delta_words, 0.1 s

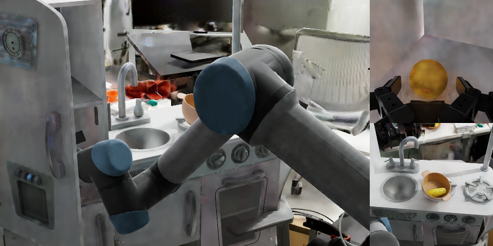R -333 616 1209, -67 49 56, 64 0 76, 85. Camera 835, 0 36 93, 100 0 0

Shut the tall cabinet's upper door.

R right 3 up 1 near 3 tipaway 0 open 1
